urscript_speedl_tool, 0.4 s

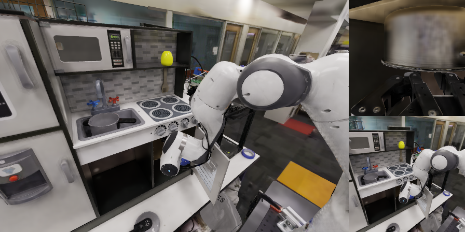R 21 527 728, 5 21 98, -100 0 5, 27. Camera 859, 2 48 88, 100 -5 0

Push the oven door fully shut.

speedl(in_tool([-0.021, -0.001, -0.065, 0.00, 0.01, 0.00]), a=5)
rq_move(179)
